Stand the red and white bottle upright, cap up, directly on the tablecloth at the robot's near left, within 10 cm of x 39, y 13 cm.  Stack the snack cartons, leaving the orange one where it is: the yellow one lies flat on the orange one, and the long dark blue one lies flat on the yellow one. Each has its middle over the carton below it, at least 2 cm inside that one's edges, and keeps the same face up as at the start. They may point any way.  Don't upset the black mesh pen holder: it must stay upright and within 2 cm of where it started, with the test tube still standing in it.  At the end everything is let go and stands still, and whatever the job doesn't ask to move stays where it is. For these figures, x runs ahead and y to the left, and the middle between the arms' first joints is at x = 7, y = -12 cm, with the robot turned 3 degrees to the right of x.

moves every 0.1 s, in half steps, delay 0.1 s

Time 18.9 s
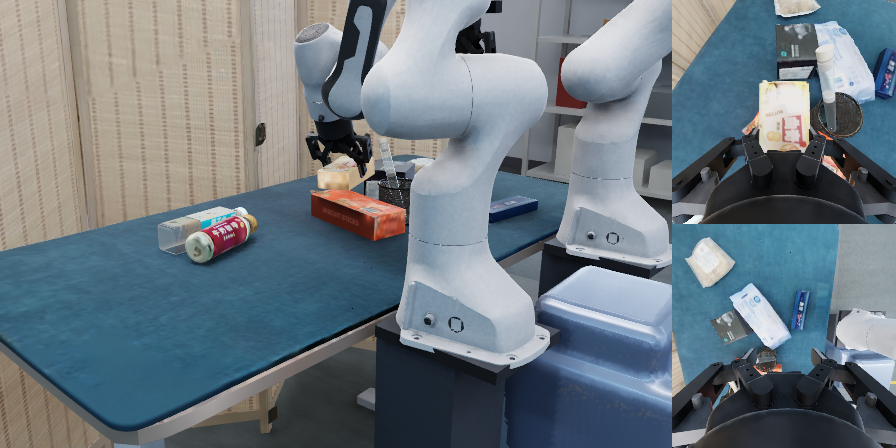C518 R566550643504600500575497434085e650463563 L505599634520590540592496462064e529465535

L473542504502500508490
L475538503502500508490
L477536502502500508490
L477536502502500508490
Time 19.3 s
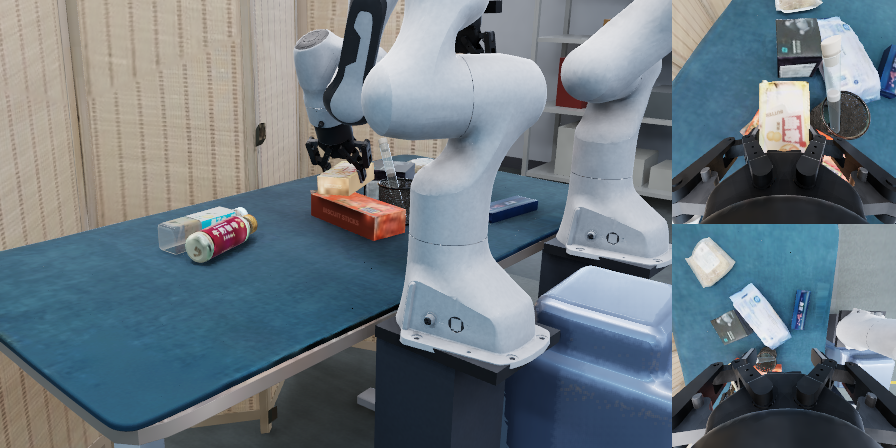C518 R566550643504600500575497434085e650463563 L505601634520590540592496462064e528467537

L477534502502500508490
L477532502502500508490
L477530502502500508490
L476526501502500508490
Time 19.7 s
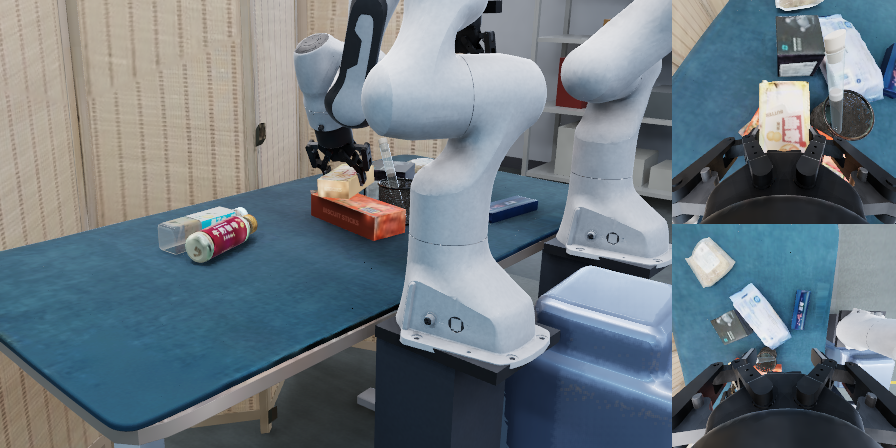C518 R566550643504600500575497434085e650463563 L505603634520589540592496462064e528467538

L476524501502500508490
L478522500502500508490
L478522500502500508490
L482522500501500506490
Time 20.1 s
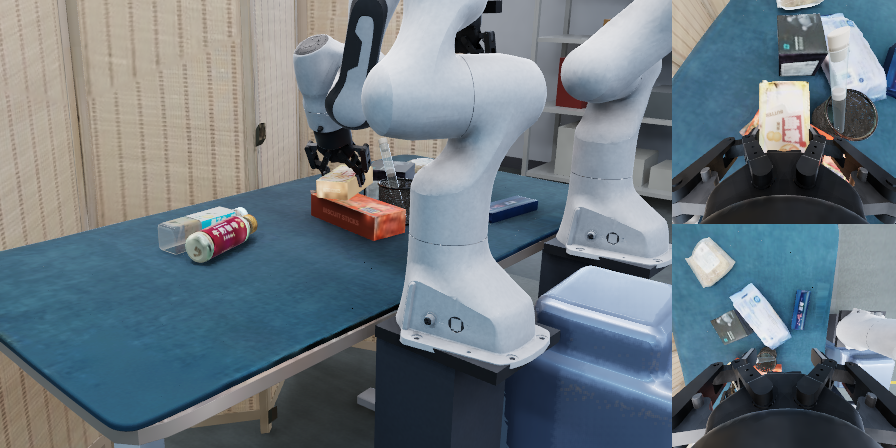C518 R566550643504600500575497434085e650463563 L504604634519590540593498462064e527468539

L487516500
L494508501
hold
L501496502
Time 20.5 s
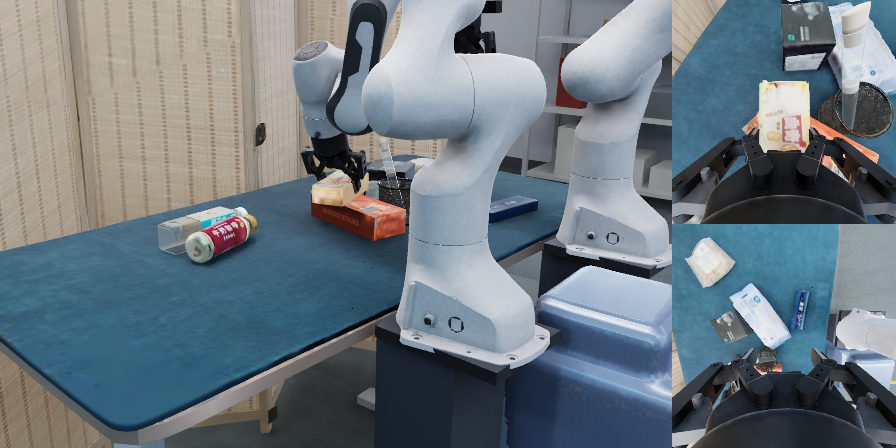C518 R566550643504600500575497434085e650463563 L502606634517590540592500462064e526469541

L503494501
L502496499
L501496497
L501496497
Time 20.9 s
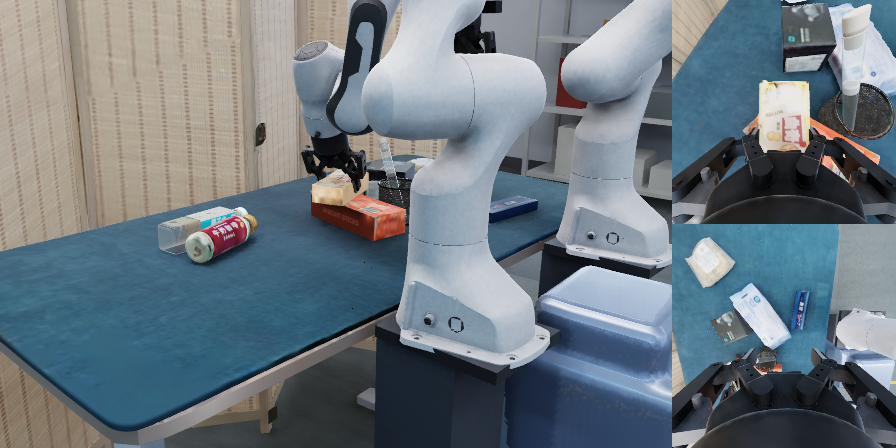C518 R566550643504600500575497434085e650463563 L502606635517590541592500462064e526469541

L501496497
L501496497
L501496497
L501496497
L501496497
L501498497
L501498497
L500498496
L502500495
L502500495
L502500495
L501500497
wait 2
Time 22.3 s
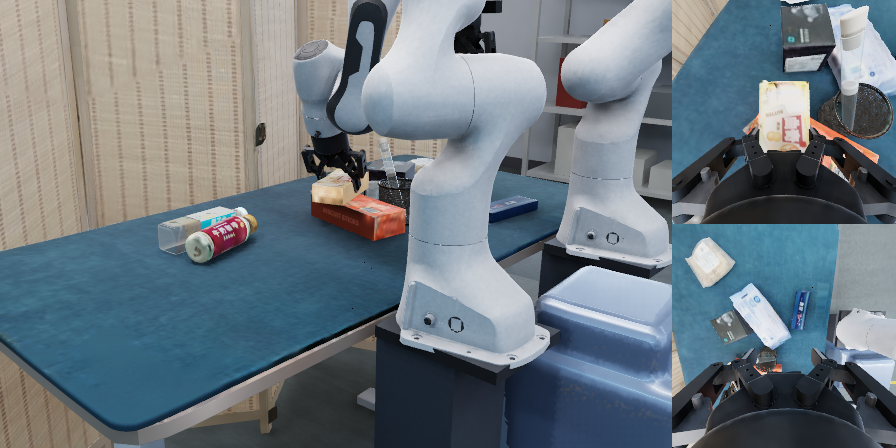C518 R566550643504600500575497434085e650463563 L502606634517590541592500462064e526469541

hold
L500496500500500500521
L498492501500500500521
L497492499500500500521
L499494498500500500513
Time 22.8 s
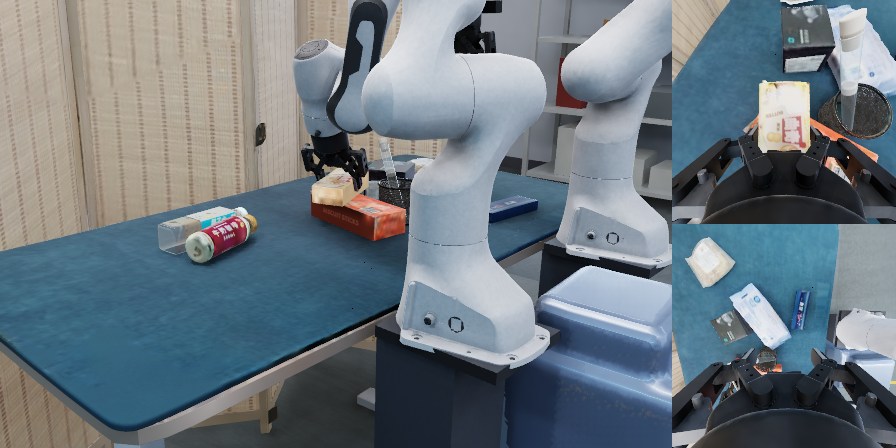C518 R566550643504600500575497434085e650463563 L502605635517590541592500462080e527469540

L498494496
L499496494
L497486490
L495476485
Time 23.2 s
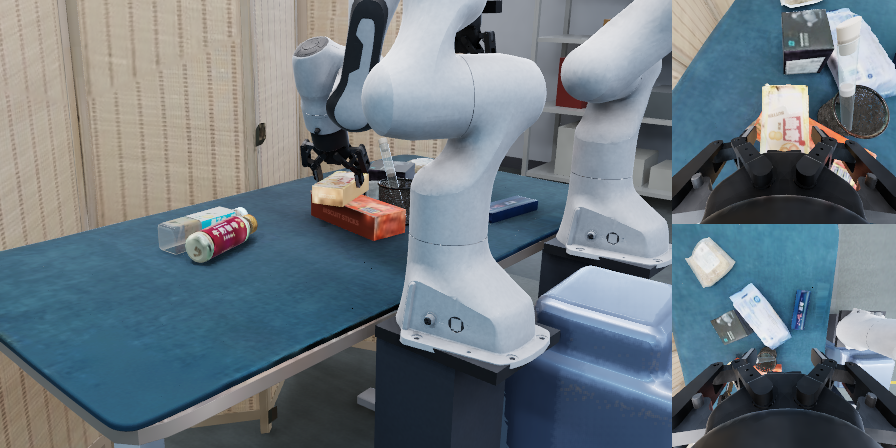C518 R566550643504600500575497434085e650463563 L502604634516589542592501462085e527468539

L491456476
L488440466
L476436450489502501487
L467438436484502503487
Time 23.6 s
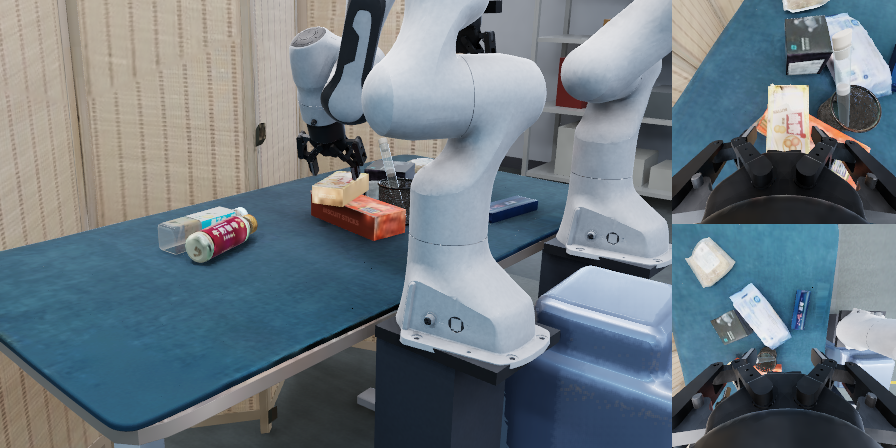C518 R566550643504600500575497434085e650463563 L498597631515590541593502462081e528465533

L472456442486502502491
L466474439480502505500
L460492435474504506500
L449502431470504508500
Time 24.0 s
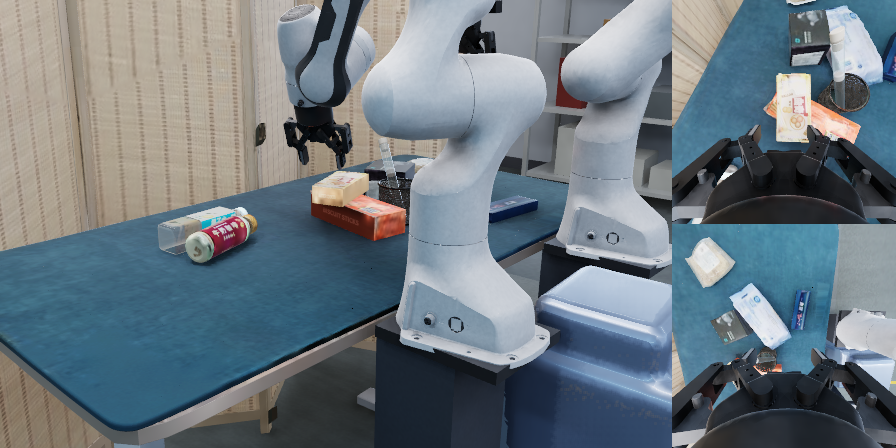C518 R566550643504600500575497434085e650463563 L491591622512593534592502461072e528461525

L440508431469502510500
L436510431468502511500
L434512432468502513500
L451508448474502510500
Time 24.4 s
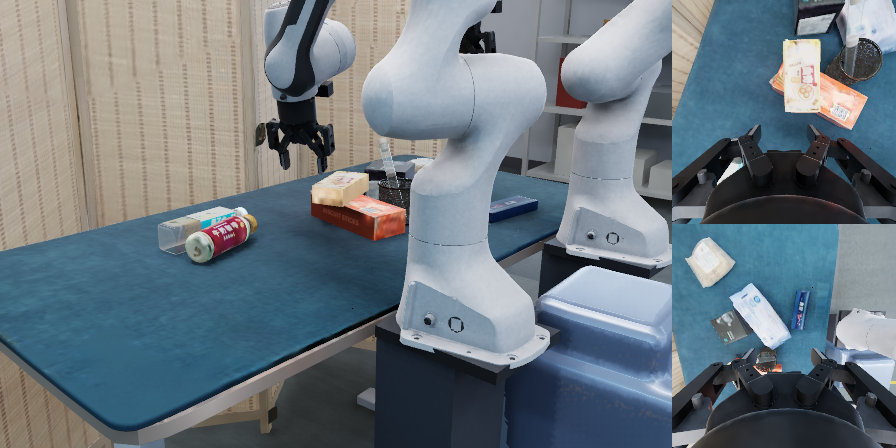C518 R566550643504600500575497434085e650463563 L481592612507598519591501459072e527460523

L448508452474502510500
L443508450472504511500
L432508446468504513500
L440506458474502510500
